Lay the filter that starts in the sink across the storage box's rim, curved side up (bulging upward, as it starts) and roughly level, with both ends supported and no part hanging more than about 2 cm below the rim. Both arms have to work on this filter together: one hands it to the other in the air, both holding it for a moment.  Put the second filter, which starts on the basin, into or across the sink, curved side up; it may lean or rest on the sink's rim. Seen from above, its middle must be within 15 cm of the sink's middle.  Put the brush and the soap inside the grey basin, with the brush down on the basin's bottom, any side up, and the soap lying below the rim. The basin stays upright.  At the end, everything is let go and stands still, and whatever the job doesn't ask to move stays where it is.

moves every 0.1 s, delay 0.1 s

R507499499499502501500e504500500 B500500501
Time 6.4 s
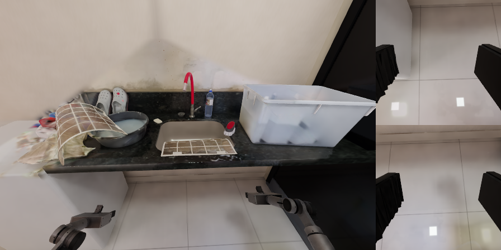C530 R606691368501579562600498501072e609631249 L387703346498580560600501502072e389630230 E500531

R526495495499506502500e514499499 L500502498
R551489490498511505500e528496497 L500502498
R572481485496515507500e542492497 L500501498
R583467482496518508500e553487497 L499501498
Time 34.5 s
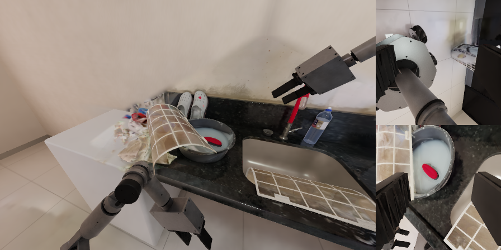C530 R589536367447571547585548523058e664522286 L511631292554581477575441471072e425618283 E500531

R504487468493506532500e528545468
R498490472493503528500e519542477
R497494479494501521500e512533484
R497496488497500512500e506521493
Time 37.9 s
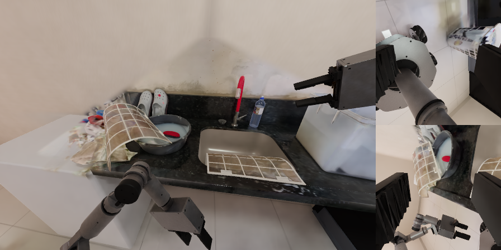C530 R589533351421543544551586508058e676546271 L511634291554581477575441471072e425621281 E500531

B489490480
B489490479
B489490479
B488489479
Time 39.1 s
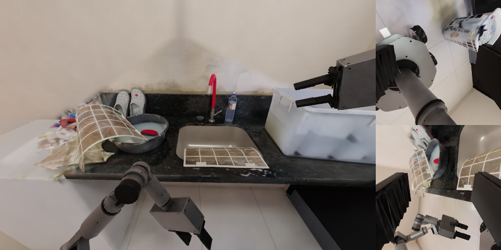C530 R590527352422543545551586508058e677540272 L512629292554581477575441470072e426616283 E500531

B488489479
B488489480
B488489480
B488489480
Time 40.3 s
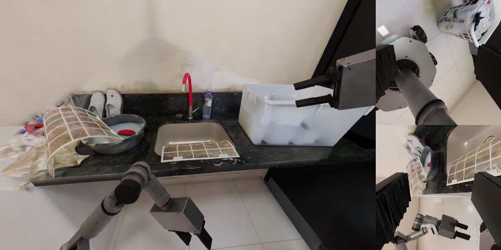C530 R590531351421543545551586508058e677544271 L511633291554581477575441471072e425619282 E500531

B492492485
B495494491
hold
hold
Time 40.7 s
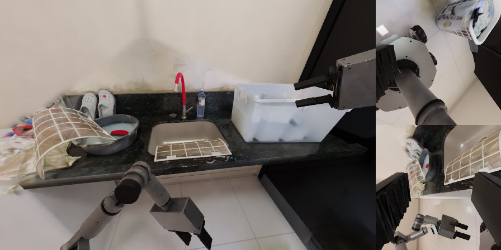C530 R586530354421543544551586508058e673543275 L508632294554581477575441471072e422619284 E500531

hold
hold
hold
L497496514500497500500e498496508
L490481551500489500500e493485529
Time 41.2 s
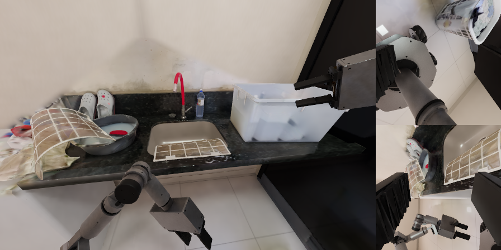C530 R585530355421543544551586508058e673543275 L507632294555581477576441472072e421617286 E500531

L482458590500481499500e488469551
L475431610501476495500e484455561
L471412607501476491500e481448558
L471412585500480489500e482451546
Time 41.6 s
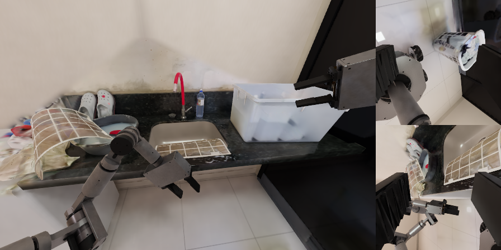C530 R585530355421543544551586508058e673543275 L498611331562578494578438495072e416605303 E500531

L479437551500487491500e488467527
L491474520501495496500e495487510
L499495504
hold
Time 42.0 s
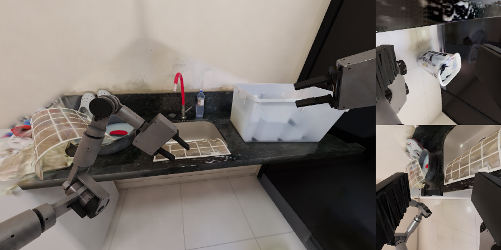C530 R585530355421543544551586508058e673543275 L491589350570571505571430506072e411593315 E500531

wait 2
L491504516500496501500e496500501
L466513555500486503500e486498504
L434524591499476505500e475496507
L410533600499472507500e469495508
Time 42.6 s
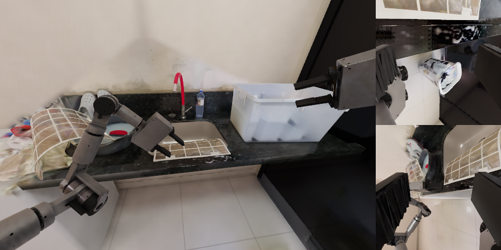C530 R585530355421543544551586508058e673543275 L481594365566574514572432516072e408592315 E500531

L407533582499475508500e471495506
L433523549498483506500e481496504
L472509518499493503500e492498502
L496501503
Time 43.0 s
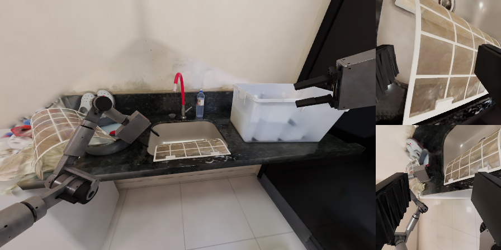C530 R585530355421543544551586508058e673543275 L449606393552580531570440539072e398591317 E500531

hold
hold
hold
R500500500500500500514 L503505500
R501500500500500500514 L507510501
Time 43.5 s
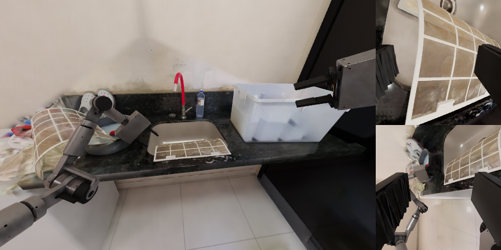C530 R585530355421543544551586508063e673543275 L449606394551580531570440539072e398591317 E500531

L508511501
L508512501
L508512501
L505509500
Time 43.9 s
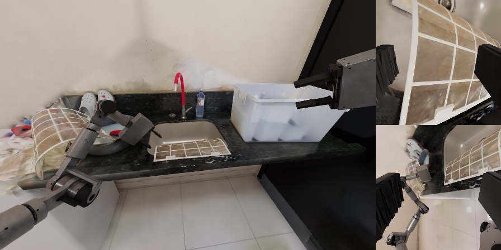C530 R585530355421543544551586508072e673543275 L453610395552579531569439539072e399592316 E500531

L505509501
L507511504
L507512504
L507512504
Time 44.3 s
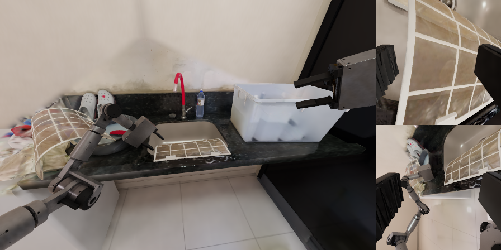C530 R585530355421543544551586508072e673543275 L455614396552579531569439539072e400594316 E500531

L507511503
L507511503
L507511504
L507511504
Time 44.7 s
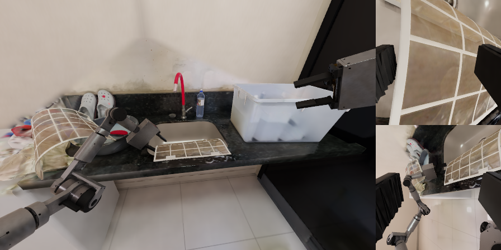C530 R585530355421543544551586508072e673543275 L458618398552579531569439539072e402594315 E500531

L507511504
L507511503
L507504503
L507496503
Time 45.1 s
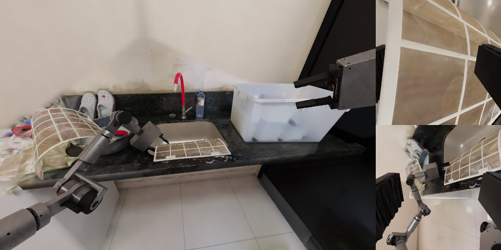C530 R585530355421543544551586508072e673543275 L461624399552580531569440540072e404595315 E500531

L503490504502497497492
L500486505505494494492
L498494502503496496500
L499494502503496496490
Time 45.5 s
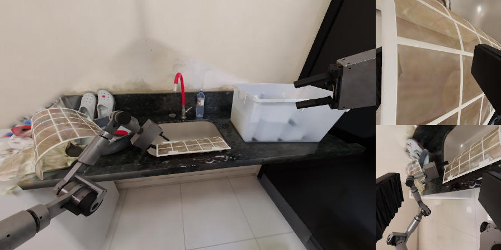C530 R585530355421543544551586508072e673543275 L462619401554576537565435540066e404596313 E500531

L499490504505494493490
L499490504506493492488
L499490504506493493490
L500490504506493493487
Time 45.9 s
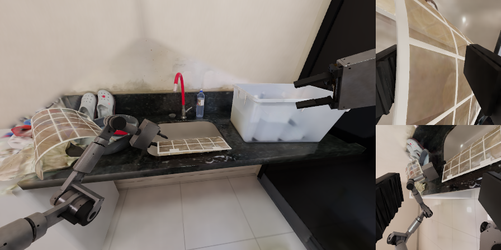C530 R585530355421543544551586508072e673543275 L462615403557567547554426540050e402602309 E500531

L500490504507493492489
L500496502504497495500
L501496502503497496490
L501493504504495495490
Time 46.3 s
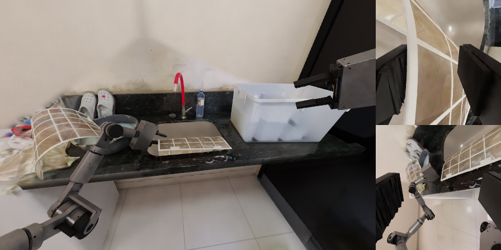C530 R585530355421543544551586508072e673543275 L462611404558558557544418538037e402608304 E500531

L501494502504496495500
L501495502504497496490
L501495503504496495490
L501495503503496495500
